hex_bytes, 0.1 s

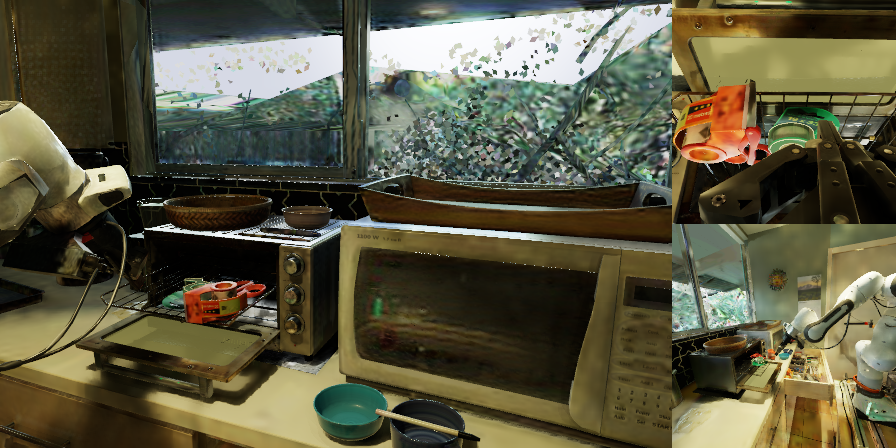R -341 232 756, 22 79 58, -93 -1 36, 0. Camera 447, 0 17 98, 100 0 0

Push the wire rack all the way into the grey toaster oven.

85480288E800800800FF5
